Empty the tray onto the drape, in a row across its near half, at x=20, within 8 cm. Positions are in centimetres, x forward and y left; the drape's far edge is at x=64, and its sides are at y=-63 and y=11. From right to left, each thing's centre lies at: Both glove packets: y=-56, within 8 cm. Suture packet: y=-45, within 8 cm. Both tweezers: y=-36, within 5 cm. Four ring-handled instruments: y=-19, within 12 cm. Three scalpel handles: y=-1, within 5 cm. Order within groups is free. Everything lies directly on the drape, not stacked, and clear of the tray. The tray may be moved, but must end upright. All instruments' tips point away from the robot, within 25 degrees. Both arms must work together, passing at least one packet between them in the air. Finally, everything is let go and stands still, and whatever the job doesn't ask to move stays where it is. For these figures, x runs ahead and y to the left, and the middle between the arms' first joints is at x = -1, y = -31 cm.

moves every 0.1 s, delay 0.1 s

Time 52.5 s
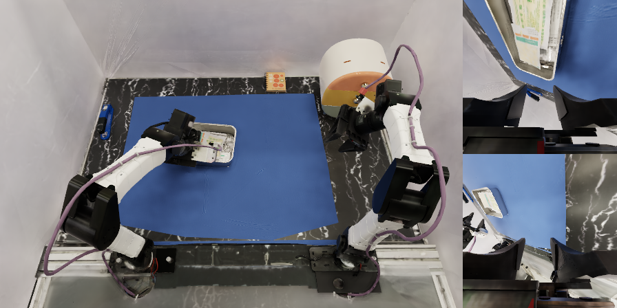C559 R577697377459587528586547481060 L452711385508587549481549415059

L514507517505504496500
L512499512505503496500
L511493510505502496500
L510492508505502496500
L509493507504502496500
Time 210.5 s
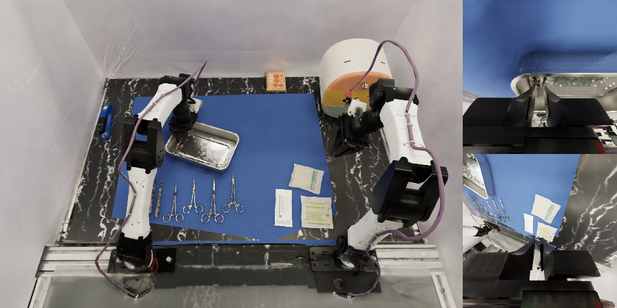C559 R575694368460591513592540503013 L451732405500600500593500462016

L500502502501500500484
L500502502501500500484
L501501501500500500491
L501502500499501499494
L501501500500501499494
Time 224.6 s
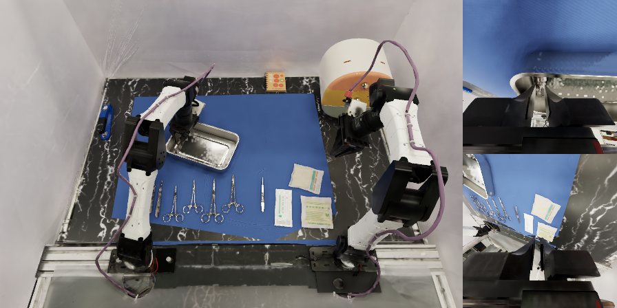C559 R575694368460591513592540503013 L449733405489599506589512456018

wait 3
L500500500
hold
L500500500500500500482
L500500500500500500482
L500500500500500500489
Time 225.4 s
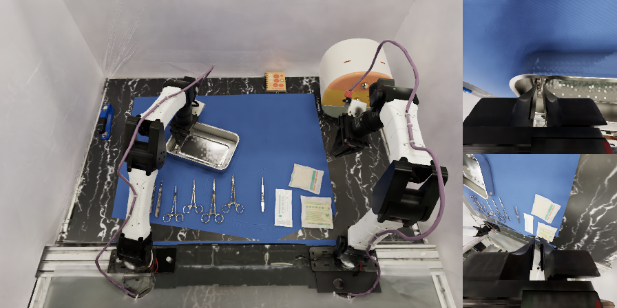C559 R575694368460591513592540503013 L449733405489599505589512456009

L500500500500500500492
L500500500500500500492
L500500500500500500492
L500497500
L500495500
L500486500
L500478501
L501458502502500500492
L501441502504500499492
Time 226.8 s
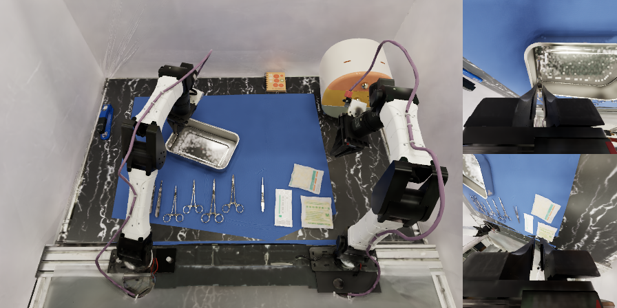C559 R575694368460591513592540503013 L450717405490599507590513458009

L558473453504490498492
L570480448503487498492
L572486447503485498492
L569488448503482497492
L566488448503481497492
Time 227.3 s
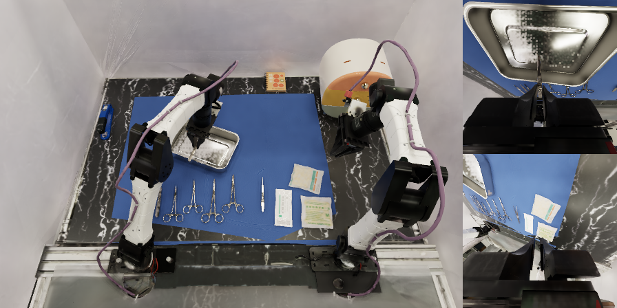C559 R575694368460591513592540503013 L473714384487599504593513465009

L566486448503480496492
L568486447503480495492
L568487444501480495492
L566488441500480496492
L560499444499481496492
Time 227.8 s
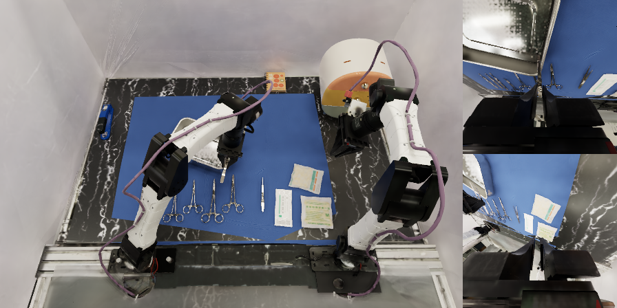C559 R575694368460591513592540503013 L497715365487599504597513480009

L557511450499482496492
L546529462499484496492
L536546471499486497492
L522546482499489498492
L516537491500492497492
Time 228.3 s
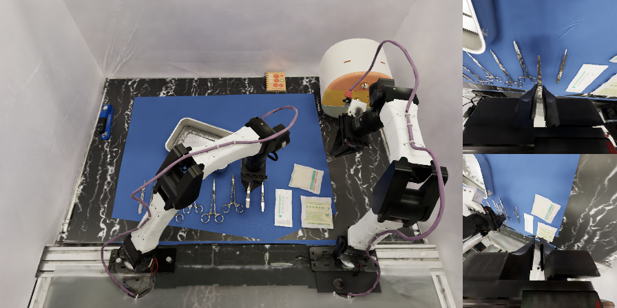C559 R575694368460591513592540503013 L511726349487599501599513492009

L514521499501494496492
L512511500501496496492
L509507498501497497492
L506507496500498498492
L504504495499498498514
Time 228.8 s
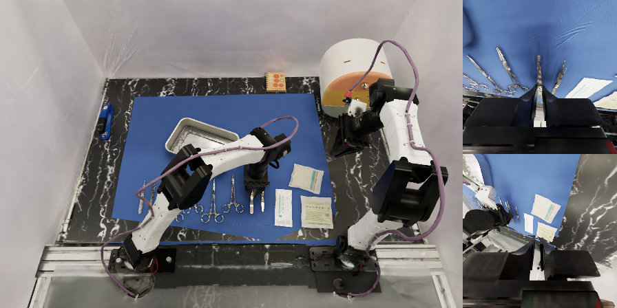C559 R575694368460591513592540503013 L513732350489599503599511496009

L504502495499498498512
L504501494499498499511
L503501494
L502500494
L502500494
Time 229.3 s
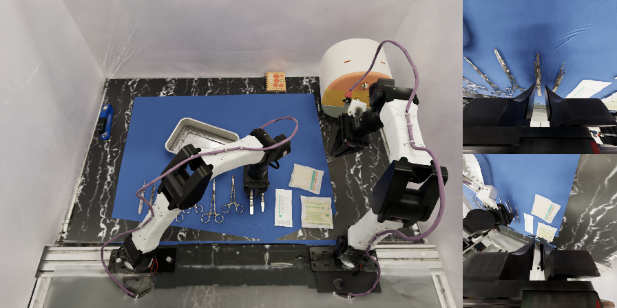C559 R575694368460591513592540503013 L514732350490599503599511497020

L502500494
L501500496
L501500498
L501499499
hold
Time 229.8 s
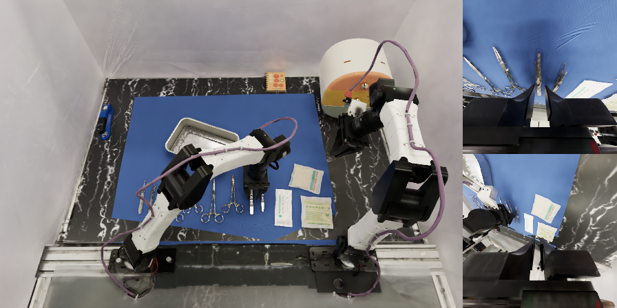C559 R575694368460591513592540503013 L513733350489599502599511499020

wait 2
L501493499
L501487499
L499469500
L497452500
L486439504504501498510
L474433506508501497510
L456431508512501498520
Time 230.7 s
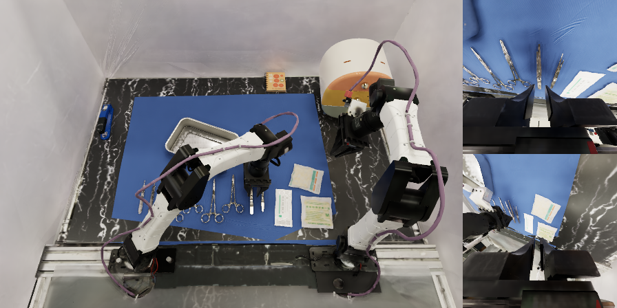C559 R575694368460591513592540503013 L513723349491600502600509498029

L444432511514502498513
L436438516516502500521
L434445518517502501513
L436449518517503502522
L437450517517503502514
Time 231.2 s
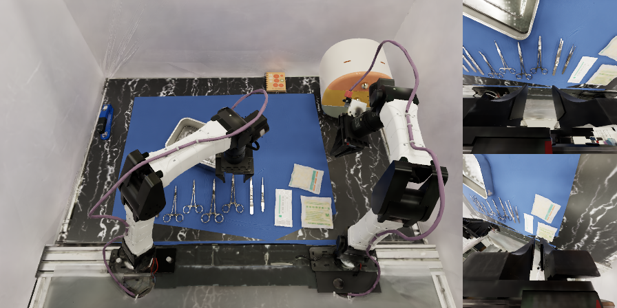C559 R575694368460591513592540503013 L495700353498598518600502501057

L437449517517503503522
L436449516517503503513
L435449515517504503521
L435450513517504504513
L452465509512504505509
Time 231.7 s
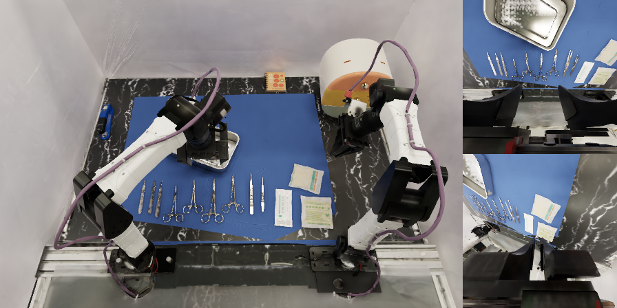C559 R575694368460591513592540503013 L474681359502593537600497501091

L470480506508504505500
L486491504504504505500
L492495506503503504500
L494495505503502504500
L494495505503501503500
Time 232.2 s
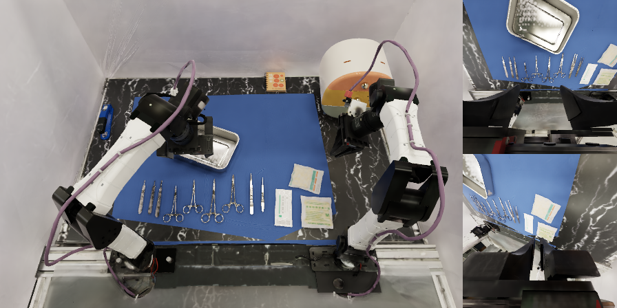C559 R575694368460591513592540503013 L468677360501591541600499499091

L495495505503501503500
L496495504
L498496503
L500496503
L501497502
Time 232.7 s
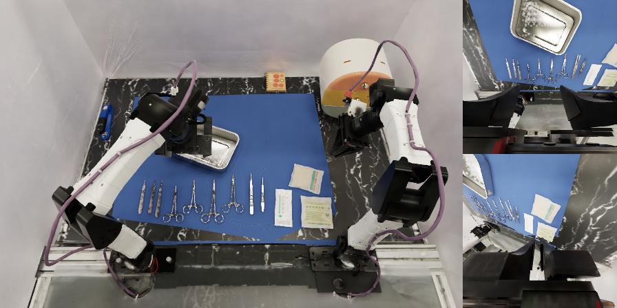C559 R575694368460591513592540503013 L466676360499590543600503497091

L501498501
hold
hold
hold
R500500500500500500540
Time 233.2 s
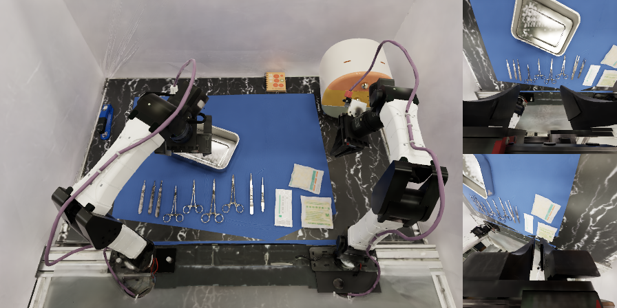C559 R575694368460591513592540503013 L466675361499590544600502497091

R500500500500500500540
R500500500500500500540
R500500500500500500540
R500500500500500500537
R500500500500500500523
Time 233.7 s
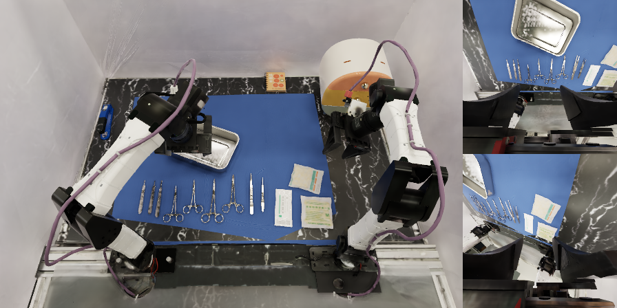C559 R575694368460591513592540503090 L466675361499590544600502497091

hold
hold
hold
hold
hold
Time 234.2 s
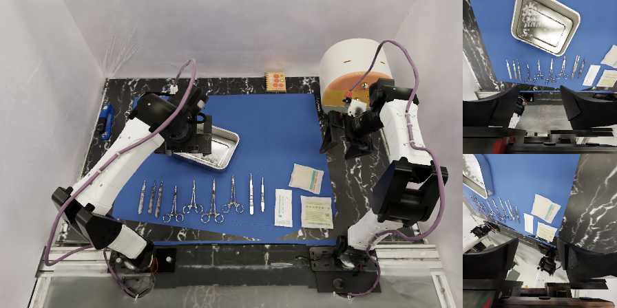C559 R575694368460591513592540503092 L466675361499590544600502497091

hold
hold
hold
hold
hold
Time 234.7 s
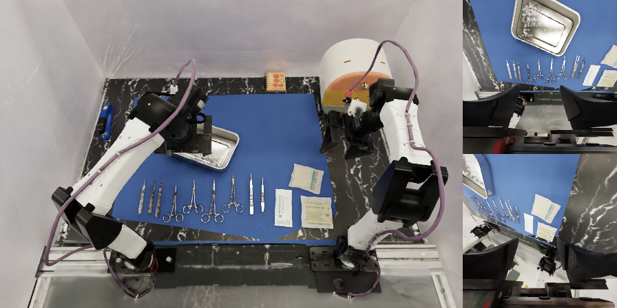C559 R575694368460591513592540503092 L466675361499590544600502497091

hold
hold
hold
hold
hold
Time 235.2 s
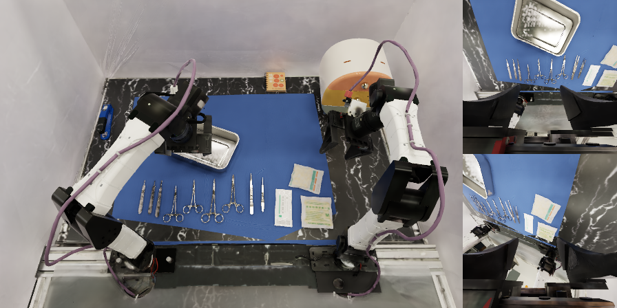C559 R575694368460591513592540503092 L466675361499590544600502497091

done
